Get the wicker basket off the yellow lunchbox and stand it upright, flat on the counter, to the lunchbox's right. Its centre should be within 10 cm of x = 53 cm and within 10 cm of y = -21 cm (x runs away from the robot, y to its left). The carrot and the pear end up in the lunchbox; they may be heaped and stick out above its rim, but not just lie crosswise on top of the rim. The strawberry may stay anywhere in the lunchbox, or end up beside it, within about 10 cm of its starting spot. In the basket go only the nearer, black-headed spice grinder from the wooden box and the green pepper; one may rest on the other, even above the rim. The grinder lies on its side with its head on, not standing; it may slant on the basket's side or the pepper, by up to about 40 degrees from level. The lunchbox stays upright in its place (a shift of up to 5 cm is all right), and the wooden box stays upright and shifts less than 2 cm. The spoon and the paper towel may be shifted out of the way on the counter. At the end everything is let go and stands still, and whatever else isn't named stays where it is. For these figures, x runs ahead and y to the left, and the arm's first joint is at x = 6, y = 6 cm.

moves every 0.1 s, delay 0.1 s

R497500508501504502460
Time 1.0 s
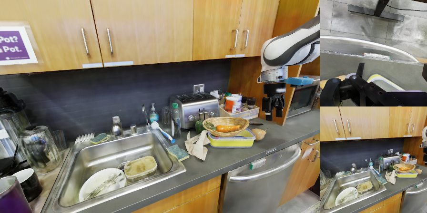C520 R624574382503597474413490452087e649465291

R494501516503508504460
R489501531505515508460
R486502542507521512468
R483502552508525514477
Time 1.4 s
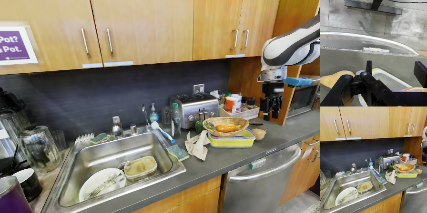C520 R621575388495598479409487460058e648465293

R483502558508528515486
R484502555507527514495
R486502551506525513500
R489502540505519510500
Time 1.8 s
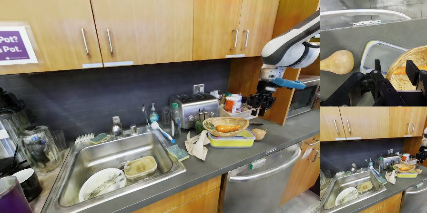C520 R616575403476597492405475482044e647464299

R492501530503515507500
R495500519502510504500
R497499511501506503500
R498499507500504502500
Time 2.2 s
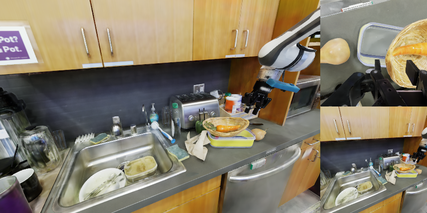C520 R614576409471596497405471491044e646464303

R498498505500503502500
R499498504500503501500
R499498504
R499499503
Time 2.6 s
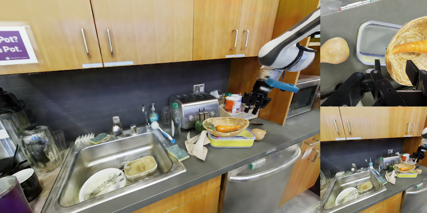C520 R614576410470595497405470492044e646464303

R499500502
hold
hold
hold
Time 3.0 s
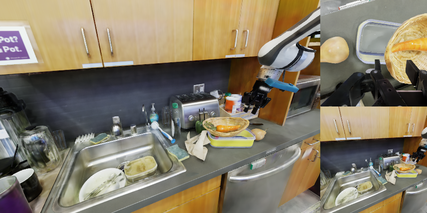C520 R614576411470595498405470494044e646464304

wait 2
R496512498
R492525497500502500500
R489536495
R487543493
R488540494
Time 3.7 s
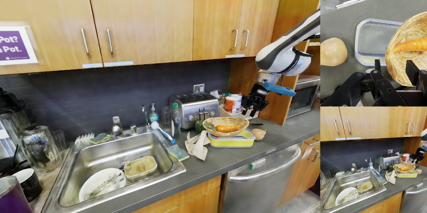C520 R612583411469595499405469496044e645464307

R490536495
R494523496
R497513496
R498506497502497500500
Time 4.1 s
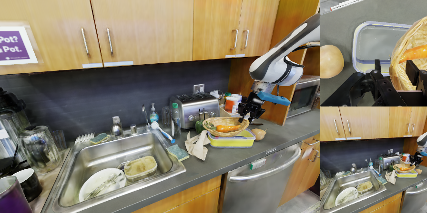C520 R610592410470595498405470498044e643464313

R498502497502497500500
R498501496502497500500
R498501495
R499500496501499500460
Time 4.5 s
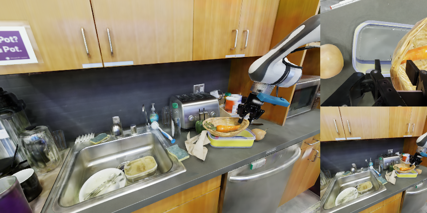C520 R609592410470595498405470496044e642464314

R500499497501499500460
R501498498500500501460
R501497498500500501468
R501497499500500500477
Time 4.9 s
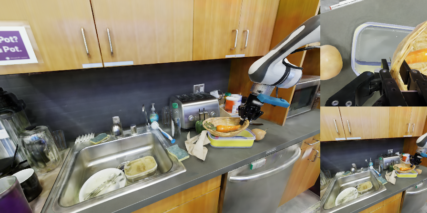C520 R609593410470595499405470495014e642464313

R502498499500500500485
R502499500500500500488
R502499500500500500488
R502500500500500500488
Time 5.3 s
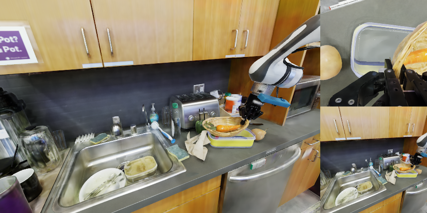C520 R609592409470595499405470495012e643464312

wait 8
R501488500
R501475500
R518469502500506500490
R535467505500511500490
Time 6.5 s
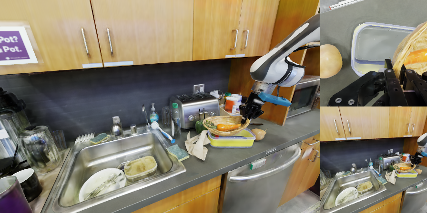C520 R610589410469595500405469495012e644464310

R555477507499517500490
R567488507499521501490
R573498506499523501490
R574504504498523501490
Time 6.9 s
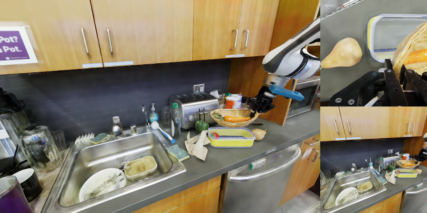C520 R627583413467594507406466511012e647464304

R573505502499524501490
R573505501499524501490
R573505500500524501490
R573505498500525501490
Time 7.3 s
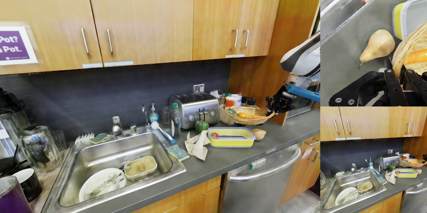C520 R650584413467593514412464532012e649464302

R573505497500525501490
R572506496500525501490
R572506495500525501490
R573507495500525502490
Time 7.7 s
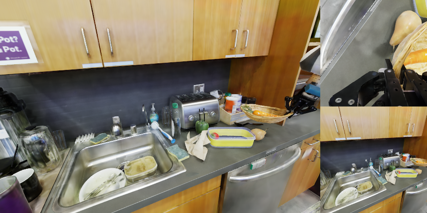C520 R672584410470592523422462550012e651464301

R570507496499524502490
R569507497499523501490
R557506500499519501490
R547506502498516500490
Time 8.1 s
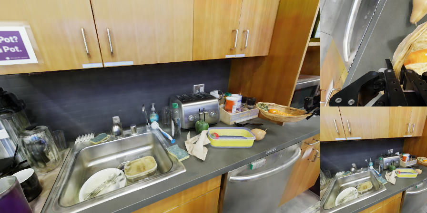C520 R691585406472591530436459565012e652464302

R531506505498510500490
R519505507498506499490
R512504508498504499490
R509504508498503499490
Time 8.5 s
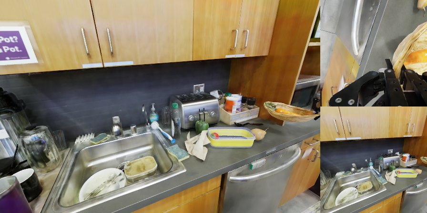C520 R696586405474591532440459569012e652465304

R508503507499503499490
R508503507499503499490
R507503506499503499490
R505502505
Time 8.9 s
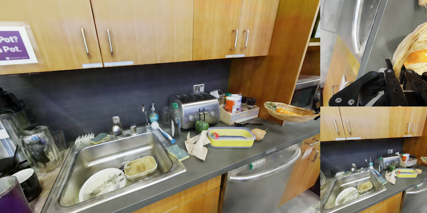C520 R698586406475591532441459570012e653465306

R502501504
R500500503
R498500501
hold
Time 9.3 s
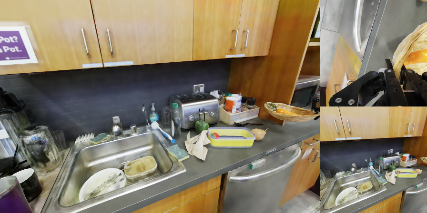C520 R699587407476592531442461571012e653465307

hold
hold
hold
R499499499
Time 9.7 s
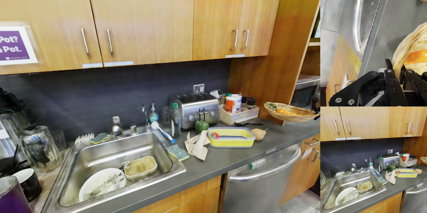C520 R699587407476592531442461571012e653465308

R498499499
R498499499
R498499499
R498511499
R499524499
R499540499
R502552498
R504553498498498498490
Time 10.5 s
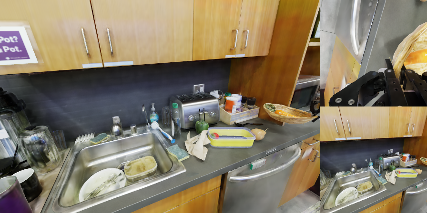C520 R697594408474590534445457572012e653465313

R506550499497497497490
R507543500497497497490
R508536501498497497490
R509524503499497498490
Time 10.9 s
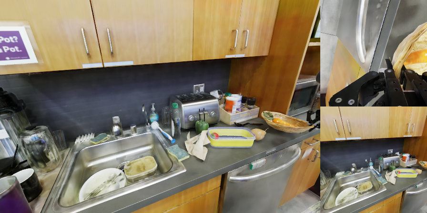C520 R696606406475591532445459572012e653467324

R508515504499497498490
R506508504500497498490
R504505505500497499490
R503503504500497499530
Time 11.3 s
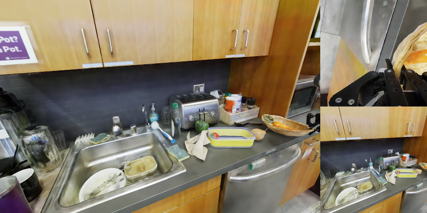C520 R698609406475592532444460572012e652468329

R502503504500497499530
R502504503500498499529
R501504501500499500521
R501504499499499500513
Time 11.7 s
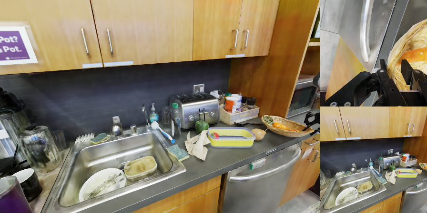C520 R698610408476592532442460571037e652468330

R501502498
hold
hold
R500498499
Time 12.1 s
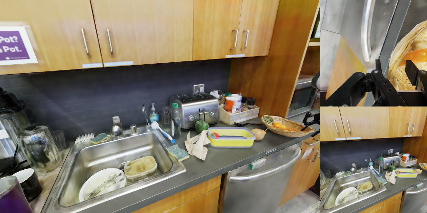C520 R698611408476592531442461571042e652469332

R499498499
R499498499
R499499499
R499499499
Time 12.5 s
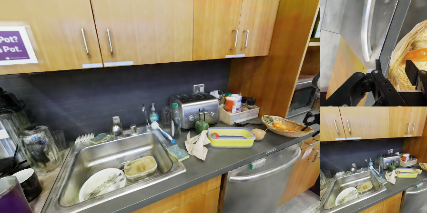C520 R699610407476592531442461571042e652469331

hold
hold
hold
hold
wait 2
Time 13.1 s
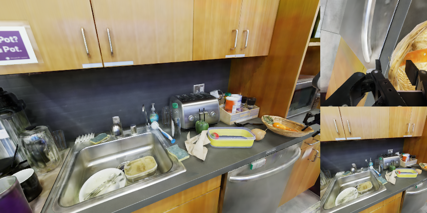C520 R698610407476592531442461571042e652469331

hold
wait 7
R502488495
R505477491
R504467493499495497500
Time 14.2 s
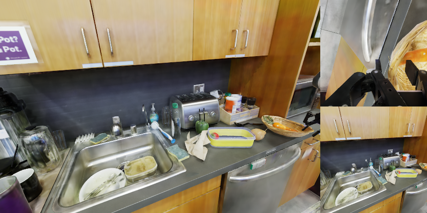C520 R699609407476593529440462571042e652468328

R500462495498489493500
R492468502496482489500
R486476508495478487500
R481485514494475485500
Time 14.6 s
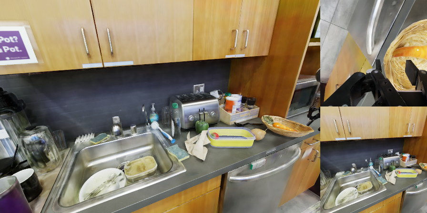C520 R701598406482596522426472561042e653466320

R480492517493473484500
R480495519493472484500
R482495521493471484500
R483495523494470486500
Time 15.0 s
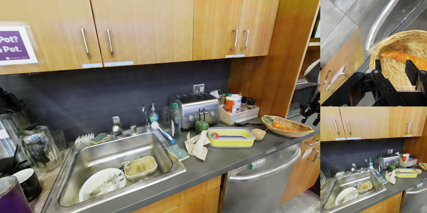C520 R695596410493599511408490537042e651465317

R483495524494469488500
R483496524495468491514
R484497524495466493514
R484500524495464495511
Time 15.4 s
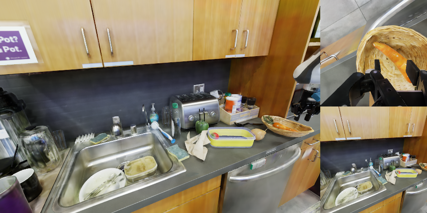C520 R690593415502600507400501507053e650465319

R484502525494463496500
R483503526495463497500
R483504527495463499500
R483504526495464500500
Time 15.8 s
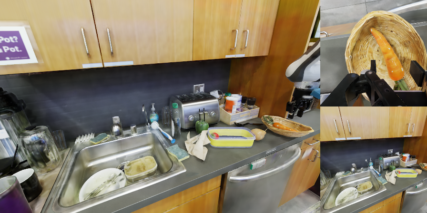C520 R685591420503600504404504471055e648466322

R483505526495466502500
R484506524496472503500
R485506522497478503500
R488507517498486503500
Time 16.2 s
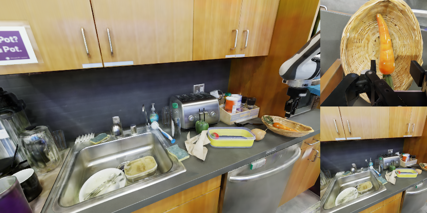C520 R683590425502600501417503444055e647466325

R489507513498492503500
R490507511499495503500
R491507510499497502500
R491506509499498502500
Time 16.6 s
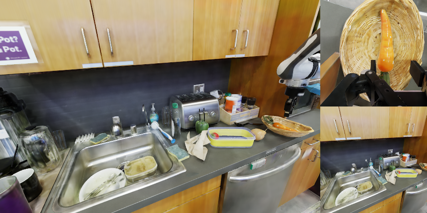C520 R682591426502600500420502440055e647467328

R491506509
R492506508
R496505506
R499503503
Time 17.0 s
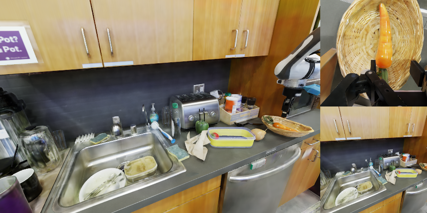C520 R679592428500600500421500438055e646467330

R502501501
R502499499
R502498498
R500498498
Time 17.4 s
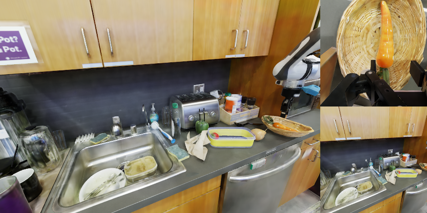C520 R680593428500600499421500438055e646468331

R499498498
R498498499
R498498499
R499498499
R499498498
R499498498
R499499498
hold
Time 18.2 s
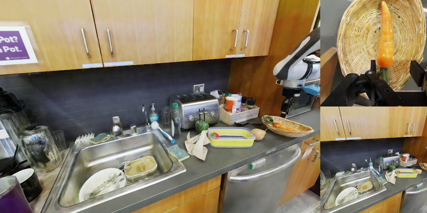C520 R680592428500600499421500438055e646468331

hold
R500501498
R500501498
hold
hold
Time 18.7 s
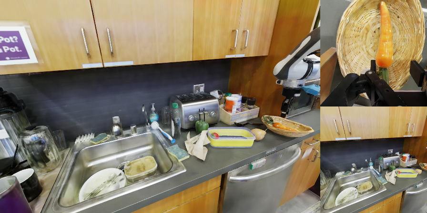C520 R680592428500600499421499438055e646468330

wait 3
R502512500
R502523500
R503538500
R505550502
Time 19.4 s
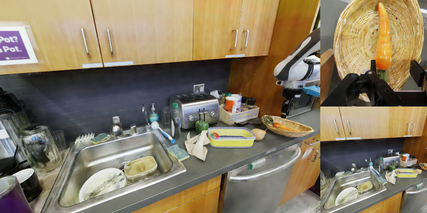C520 R679595426499600499421499439055e646468332

R506553503
R507551505
R506543506
R505537507
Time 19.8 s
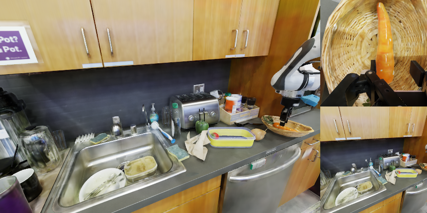C520 R680608425500600499421499439055e645471339

R504526507
R504517507
R504510507
R504507507
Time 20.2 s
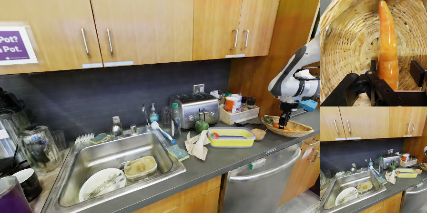C520 R680613426500600499421499439055e644473343

R504505506
R503504505
R501503504500500500460
R500502503500501500460
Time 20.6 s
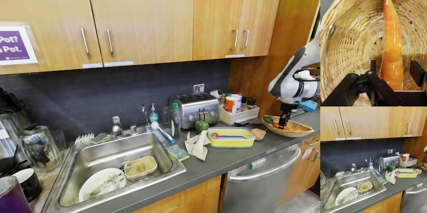C520 R681615427500600500421500439053e644474345

R500501501500501500460
R500500500500500500460
R500499499500500500465
R499499498500500500468
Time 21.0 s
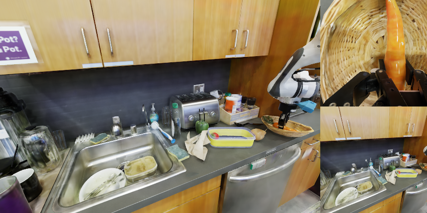C520 R681615428500600500421500439031e644474346

R499499498500500500468
R499499498500500500468
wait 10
R500487499
R500474499
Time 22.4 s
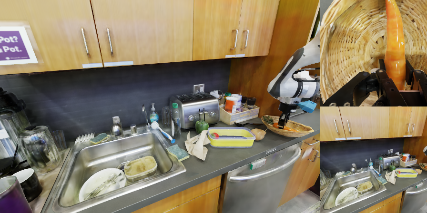C520 R681615427500600500421500439031e644473344

R497453499
R493435496499499500490
R470441491498495501490
R450453486497490501490
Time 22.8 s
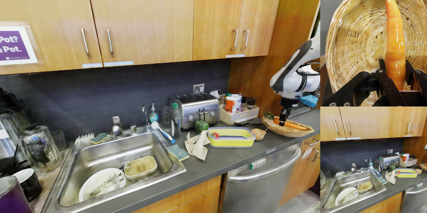C520 R679602428500600500423500436031e645470336

R433473481497486501490
R424489477496484500490
R422497476496484500490
R424499476496483500490
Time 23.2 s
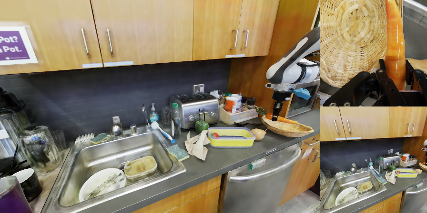C520 R657596423498600498435497424031e644466326

R426498477496483500490
R428497478496483500490
R428496478496483499490
R428496479496484499490
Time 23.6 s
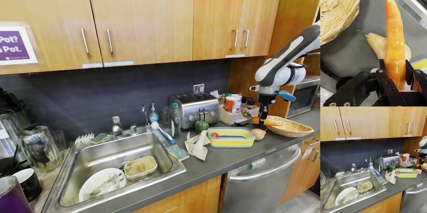C520 R633597416497600495451494413031e641465321

R428496480496484500490
R427496480496484500490
R429497481496484500490
R429497482496485501490
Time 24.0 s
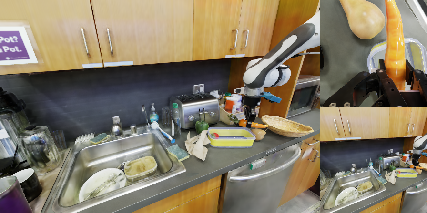C520 R611597410499600492468492405031e638465320

R440497486496488501490
R451497491496491501490
R465498496496495501490
R474499500496497500490
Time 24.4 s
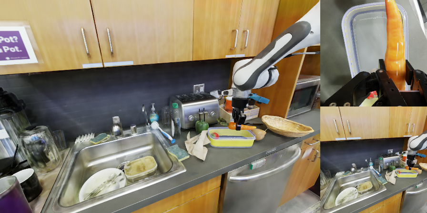C520 R596596405499600491481491402031e636465319

R483501503496498500490
R488501504497499500490
R492501504497500500490
R493501504497501500490
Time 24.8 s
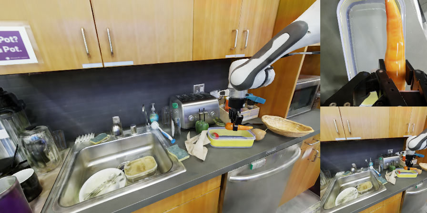C520 R593596404499600490483491402031e635465320

R493500504497501500490
R493500504497501500490
R494501504
R495501504
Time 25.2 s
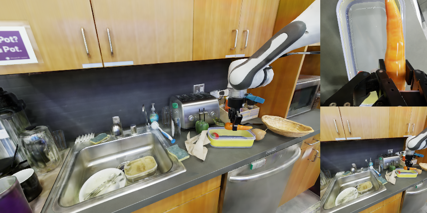C520 R592596405499599489482489402031e634465321

R498501502
hold
hold
hold
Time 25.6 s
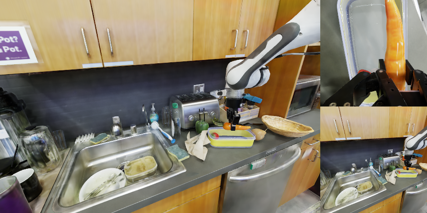C520 R591596406499599488482488402031e633466323

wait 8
R500510499
R501521499
R501533499
R500543502
R499545504
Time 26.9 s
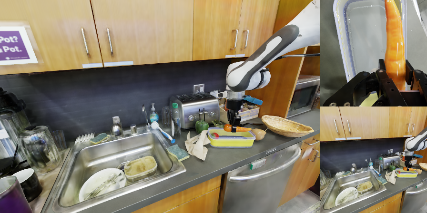C520 R592601404499599487481487403031e632466325

R499543505
R498537506
R498533506
R497524506
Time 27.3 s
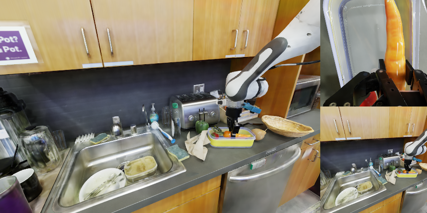C520 R592611404500599487481487403031e629468330

R497517505
R497511505
R497508505
R497507505501498501514
